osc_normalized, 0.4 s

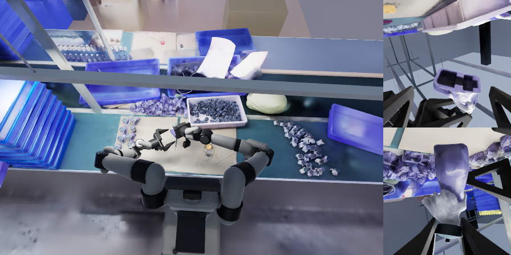R 429 123 209, 59 58 -56, -58 79 19, 27. L 392 156 148, 57 -80 -16, 82 55 15, 85. Camera -159 -4 1290, 48 3 -88, 6 -100 0

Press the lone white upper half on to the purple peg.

[0.022, 0.089, -0.051, -0.003, 0.004, -0.005, 0.82, -0.074, 0.105, 0.039, -0.017, 0.023, 0.079, -0.90]
